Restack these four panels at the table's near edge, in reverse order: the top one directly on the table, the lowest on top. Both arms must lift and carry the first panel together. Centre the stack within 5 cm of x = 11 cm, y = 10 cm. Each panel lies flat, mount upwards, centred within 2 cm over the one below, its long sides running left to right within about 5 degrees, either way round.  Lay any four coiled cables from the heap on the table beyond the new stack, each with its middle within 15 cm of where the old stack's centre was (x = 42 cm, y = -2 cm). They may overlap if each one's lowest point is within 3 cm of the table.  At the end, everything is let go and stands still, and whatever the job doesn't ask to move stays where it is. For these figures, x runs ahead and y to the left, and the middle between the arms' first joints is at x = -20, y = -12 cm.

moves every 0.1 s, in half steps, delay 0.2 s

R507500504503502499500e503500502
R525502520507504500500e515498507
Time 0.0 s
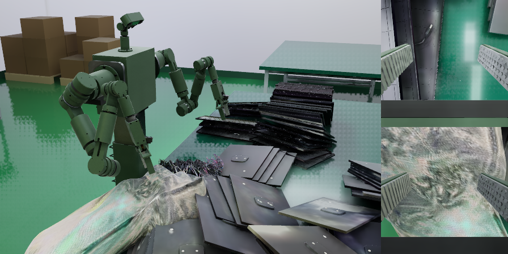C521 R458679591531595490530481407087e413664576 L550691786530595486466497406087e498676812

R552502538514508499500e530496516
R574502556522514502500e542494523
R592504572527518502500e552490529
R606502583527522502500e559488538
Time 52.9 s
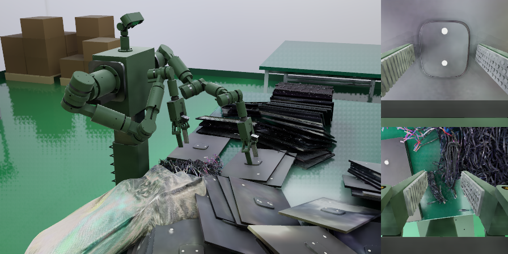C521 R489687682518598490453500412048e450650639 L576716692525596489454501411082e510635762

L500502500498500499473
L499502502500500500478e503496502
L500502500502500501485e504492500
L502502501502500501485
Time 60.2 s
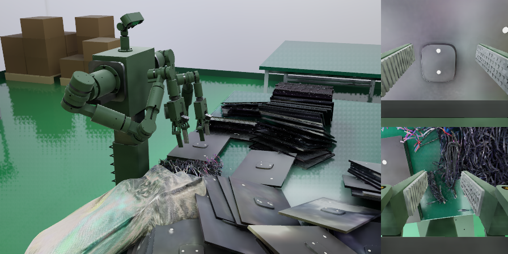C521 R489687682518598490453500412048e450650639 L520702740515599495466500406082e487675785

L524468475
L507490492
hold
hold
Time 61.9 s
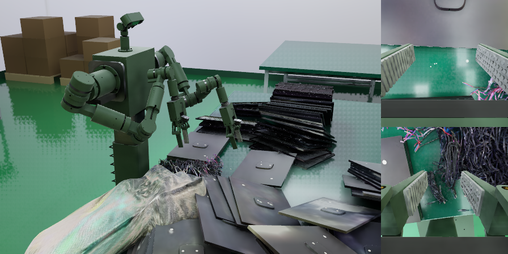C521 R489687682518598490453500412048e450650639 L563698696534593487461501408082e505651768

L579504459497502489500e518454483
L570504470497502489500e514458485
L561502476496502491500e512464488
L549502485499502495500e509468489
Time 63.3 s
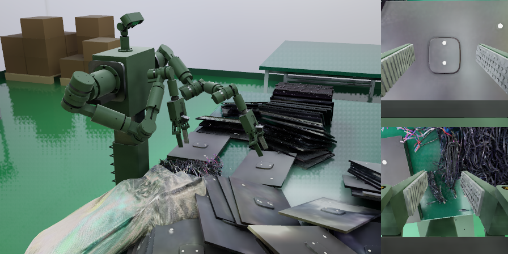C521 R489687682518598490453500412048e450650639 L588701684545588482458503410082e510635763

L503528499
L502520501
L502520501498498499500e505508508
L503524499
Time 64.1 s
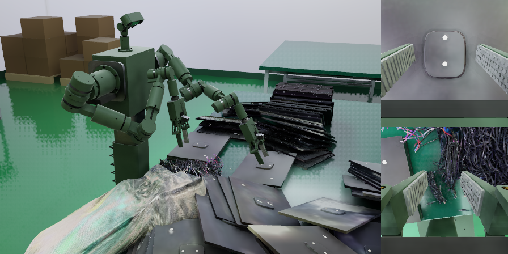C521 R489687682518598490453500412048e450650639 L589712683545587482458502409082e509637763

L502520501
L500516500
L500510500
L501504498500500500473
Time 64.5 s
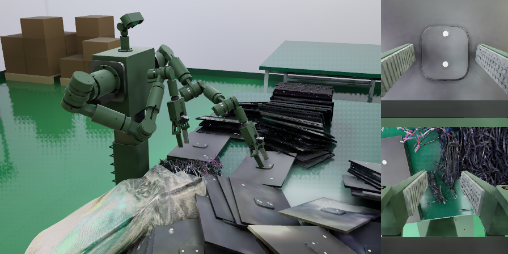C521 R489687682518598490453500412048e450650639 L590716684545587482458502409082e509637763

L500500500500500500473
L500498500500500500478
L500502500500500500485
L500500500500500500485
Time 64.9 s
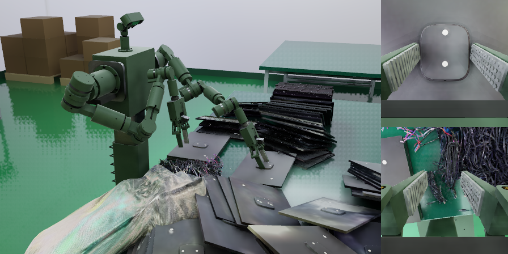C521 R489687682518598490453500412048e450650639 L590716683545587482458502409071e509637763

L500500500500500500485
L495494501498502503490
L490486501499502506490
L475474506497500510490e517512526
L462460509493500512490
L458460515490500513490
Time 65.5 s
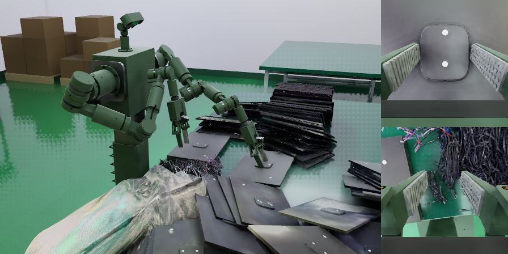C521 R489687682518598490453500412048e450650639 L586713684541589480458499409071e510639765

L457462514490502513490
L459458525495500509490
L463452534
L464450537500496500490
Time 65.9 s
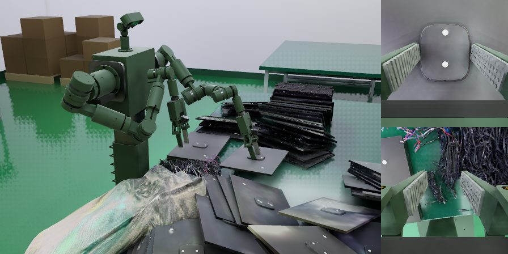C521 R489687682518598490453500412048e450650639 L577704688533591475458490410071e512645773

L463450538
L463450538501498503490
L463450538
L481470519
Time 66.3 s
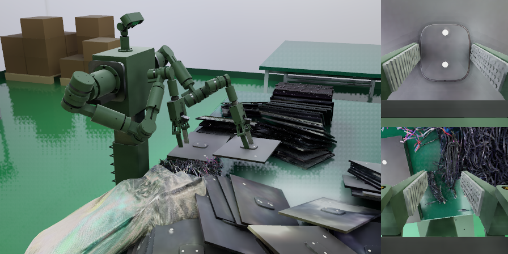C521 R489687682518598490453500412048e450650639 L569693697532592476461490409071e513649777

L496494502
hold
hold
L495502504e497506501
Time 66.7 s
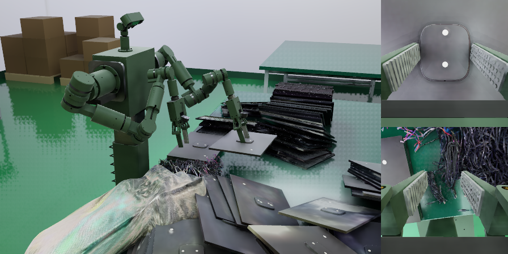C521 R489687682518598490453500412048e450650639 L566690699532592476461490409071e512651778

L482508517504498498490e490518505
L466518533508500495490e484530511
L450526544510502495490e475544518
L433532557512502496490e464554520
L417532567511500497490e457560525
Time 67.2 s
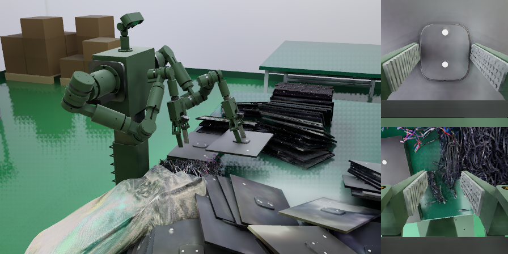C521 R489687682518598490453500412048e450650639 L559693706535592481461496408071e509657780

L408530575508500498490e449564530
L402526581506500501490e443564533
L397526585504498505490e438560533
L397522585503496507490e437554534
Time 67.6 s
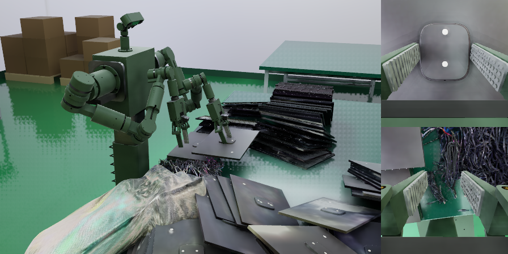C521 R489687682518598490453500412048e450650639 L540699723536592488461503408071e499669786

L400520584502494508490e438548533
L411516577498496511490e444540531
L426514568498496511490e451530527
L444510550499496509490e464520518
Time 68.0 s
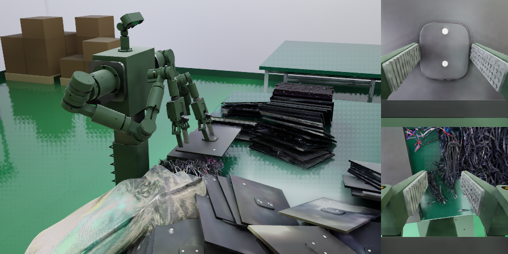C521 R489687682518598490453500412048e450650639 L520702741531594490464502407071e487679792

L466506529500498507490e479510508
L489502510e492504502
L499500502
hold
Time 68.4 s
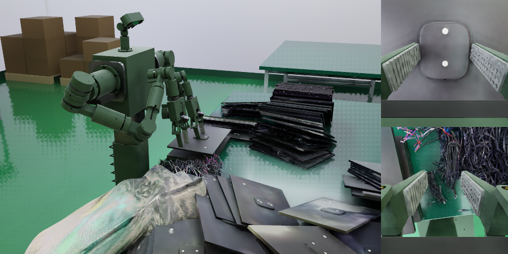C521 R489687682518598490453500412048e450650639 L512704748527596490466500406071e481683796

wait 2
L498512499498500496490
L498524499497500493490
L498522503499500495490
L498522503499500495490e441518509
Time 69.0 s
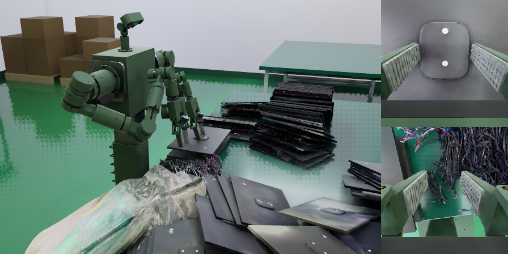C521 R489687682518598490453500412048e450650639 L512706748529595489466499406071e478684798

L496528500499500495490
L496524500
L497518501
L499516502e453508500
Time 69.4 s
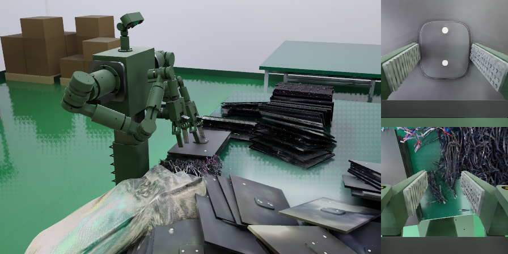C521 R489687682518598490453500412048e450650639 L512711748533594488466500406071e469687801

L499512502e445508490
L496508502
L499504502500500500514
L500502500501502498512e487502499
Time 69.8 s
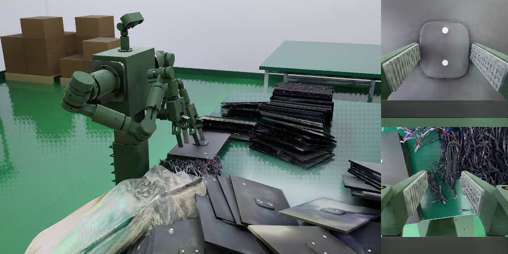C521 R489687682518598490453500412048e450650639 L512713748533594488466500406071e463688801

L500500500501502498510e488500497
L498500499500500500505
hold
hold
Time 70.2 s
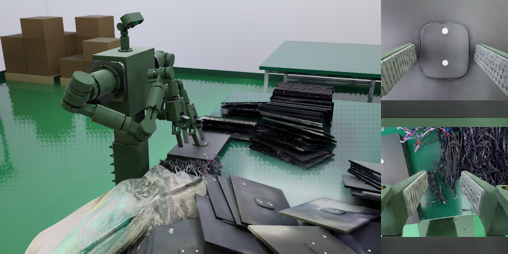C521 R489687682518598490453500412048e450650639 L512713748533594488465500406080e461688801

hold
L500486500500500500505
L500472500500500500505
L516446500498500499505
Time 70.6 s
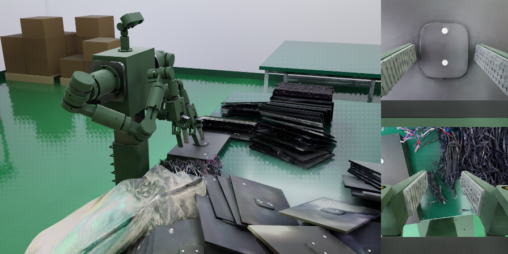C521 R489687682518598490453500412048e450650639 L511712748533594488466501406080e462687798

L533426504e525474419
L543424514500500504500e536464410
L544432524501498510500
L547430526502500508500
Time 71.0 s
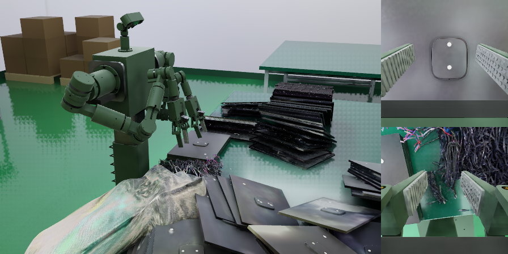C521 R489687682518598490453500412048e450650639 L517699751531594489465500406082e469682787

L548430525503500507500
L549428527502498508500
L548430529502500508500
L547430526503500507500e544424438
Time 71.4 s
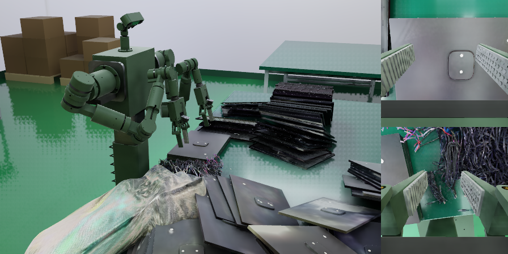C521 R489687682518598490453500412048e450650639 L527685757524597491466500406082e484670774

L546430528502498508500e531412430
L522462511
L507488500
hold
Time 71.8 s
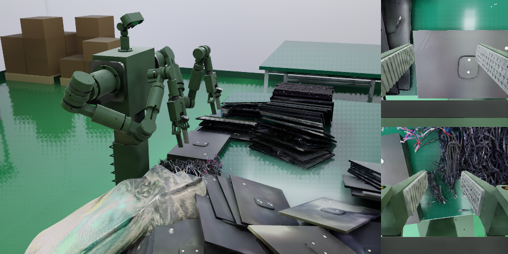C521 R489687682518598490453500412048e450650639 L535672762519598493466500406082e493658765

hold
hold
R500508507500492500500e499502495
R497532524500472500500e496508484
R489558538499452502500e494516471
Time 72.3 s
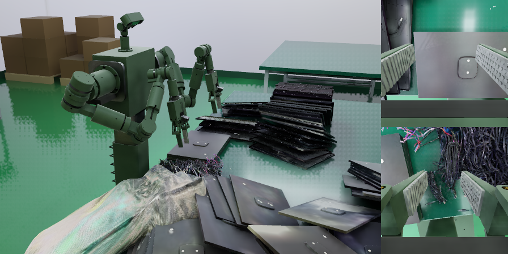C521 R489688683518598491455500411048e450650638 L535672762519598493466500406082e494656764

R477572542500442504500e491518464
R470570538501448505500e492518467
R475548522500466504500e493512477
R490520505499488502500e498506492
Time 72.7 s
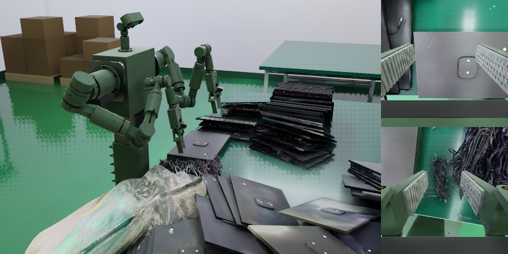C521 R485702692518598499493500400048e449653633 L535672762519598493466500406082e494656764

R498504499
hold
hold
hold
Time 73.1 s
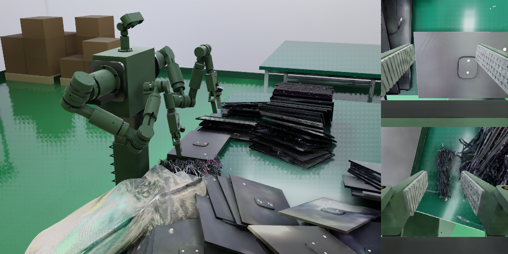C521 R484704692517598500498500400048e448654631 L535672762519598493466500406082e494656764

R500512500500500500495
R500524500500502500495
R499528497500502500495
R498524496500502500494
R499524497500500500495
R500526500
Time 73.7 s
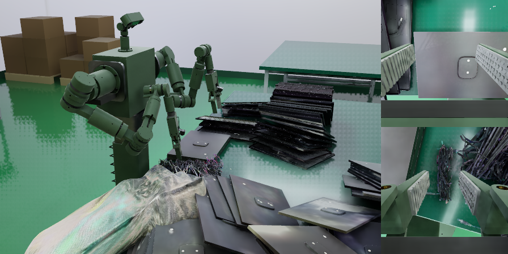C521 R483709692517598499497500400042e446656630 L535672762519598493466500406082e494656764

R499528497
R499528497
R500528500
R500528500
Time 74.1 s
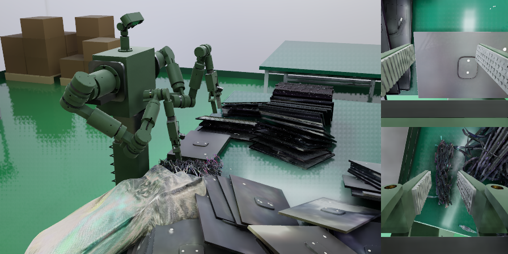C521 R484715692518598500497500400038e445658628 L535672762519598493466500406082e494656764

R498520499
R498512499
R500506500500500500495
R500502500500500500495
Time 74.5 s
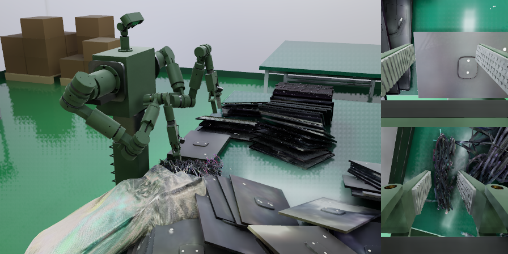C521 R483719692517598500497500400038e443660627 L535672762519598493466500406082e494656764

R500500500500500500492
R500500500500500500492
R500500500500500500492
R500500500500500500492
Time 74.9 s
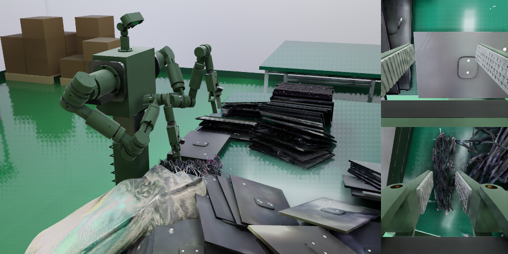C521 R483720692517598500497500400028e443660627 L535672762519598493466500406082e494656764

R500500500500500500492
R500500500500500500492
R500500500500500500492
R500500500500500500493
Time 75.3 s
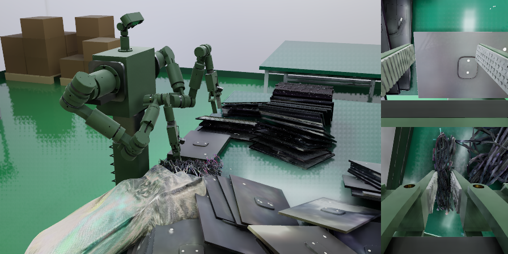C521 R483720692517598500497500400016e443660627 L535672762519598493466500406082e494656764

R500500500500500500494
R500500500500500500495
R500500500500500500495
R500492500500500500506
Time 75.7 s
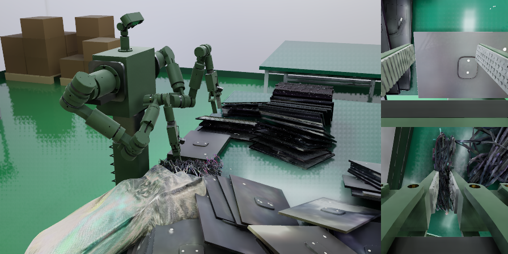C521 R483720692517598500497500400014e444660628 L535672762519598493466500406082e494656764

R500484500
R502446501
R502410501
R524416507
R547434512
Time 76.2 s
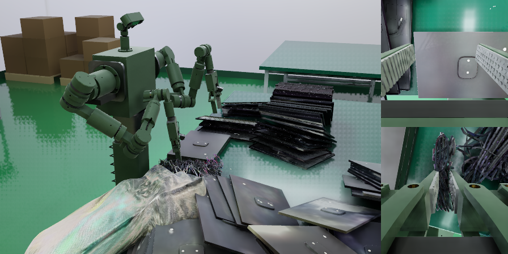C521 R483708692517599499497500400014e446656630 L535672762519598493466500406082e494656764

R555438510e524460538
R555438510e520458540
R551440512
R554438511
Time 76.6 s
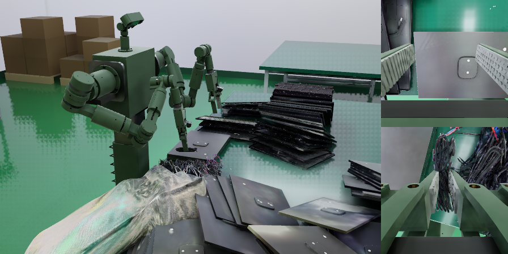C521 R494695694517598500497500400014e452646636 L535672762519598493466500406082e494656764

R554438511
R554438511e517442538
R531464507e505470526
R502492504
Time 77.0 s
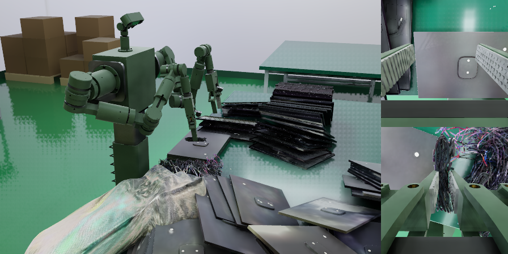C521 R506682696517598500497500400014e456636641 L535672762519598493466500406082e494656764

hold
hold
hold
hold
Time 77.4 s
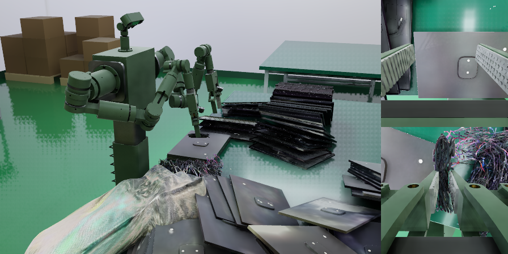C521 R507680696518598500497500400014e457634644 L535672762519598493466500406082e494656764

R507506504502504501500e499500502
R525520517505514499500e498502503
R546534528513524494500e495506504
R565548532519534493500e493512503
R581560532521542492500e493512508
R593566528522546490500e491512511
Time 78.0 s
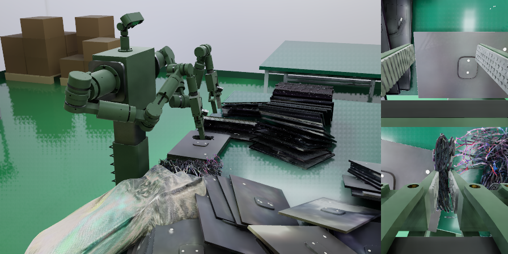C521 R517688702522597506479510403015e456635645 L535672762519598493466500406082e494656764

R597566517521546489500e491512511
R597562505520544486500e492512509
R589554495518538485500e491514506
R574546489516532489500e493512508
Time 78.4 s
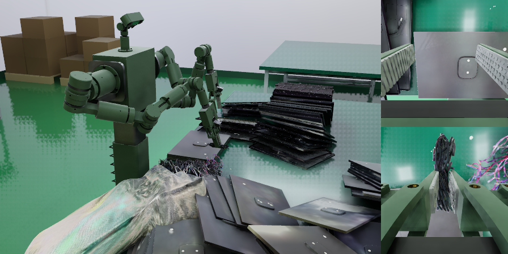C521 R538701707534593513449530419015e455637646 L535672762519598493466500406082e494656764

R554534488511524493500e493508508
R533520492506512494500e497504505
R511506497e498502499
hold
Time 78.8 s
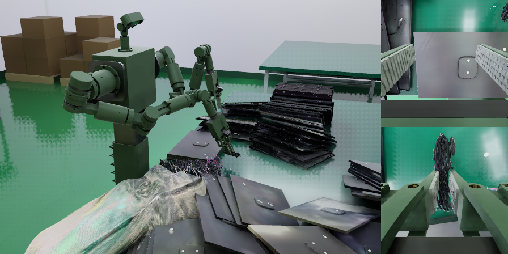C521 R551708705543589514439540432015e453639648 L535672762519598493466500406082e494656764

hold
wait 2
R500512500
R500524500
R500528500
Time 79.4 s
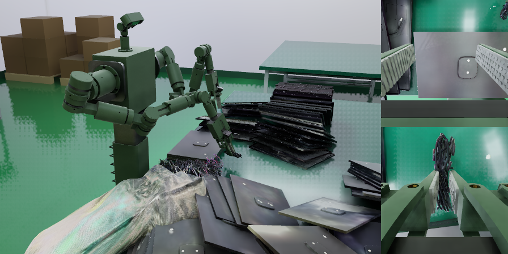C521 R551709705543589514439541432015e453640648 L535672762519598493466500406082e494656764

R500528500
R498528499
R498520499
R500512500
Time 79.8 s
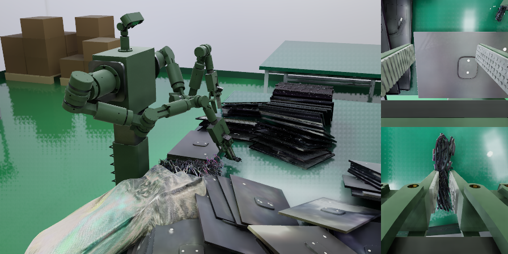C521 R551715705543589514439541432015e452642649 L535672762519598493466500406082e494656764

R500510500
R499506502500500500515
R500502500500500500516
R500500500500500500512
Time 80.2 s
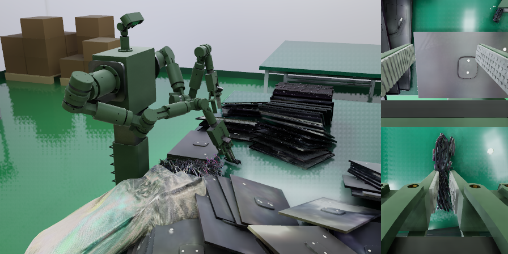C521 R551718705543589514438541432017e451642649 L535672762519598493466500406082e494656764

hold
hold
hold
hold
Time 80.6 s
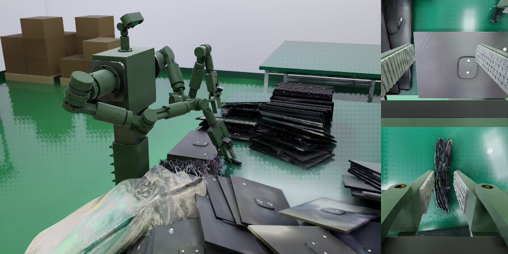C521 R551718705543589514438541432028e452642649 L535672762519598493466500406082e494656764

R498482499500500500508
R496464500500500500508
R503436502500500500516
R511412504500500500512
R485414493500500500509
R457426479
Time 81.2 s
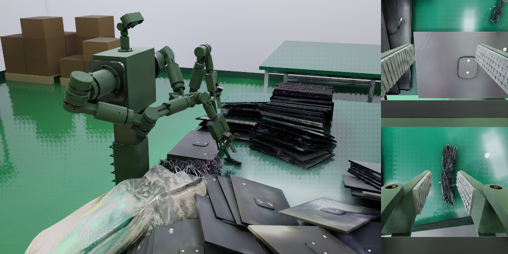C521 R551705705543589514438540433042e454640646 L535672762519598493466500406082e494656764

R448432471
R448432473
R472460485
R495490497
